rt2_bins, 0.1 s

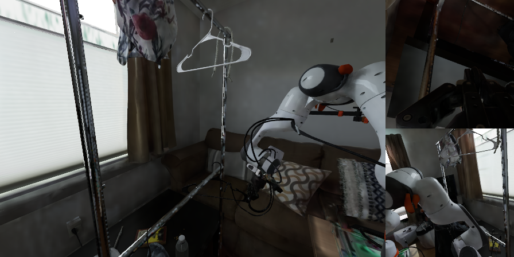R 447 -270 252, 34 16 -93, -43 90 0, 6. Camera 271 507 807, 58 -79 -17, -81 -59 -1

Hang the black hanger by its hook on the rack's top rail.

0 128 128 128 128 128 128 255
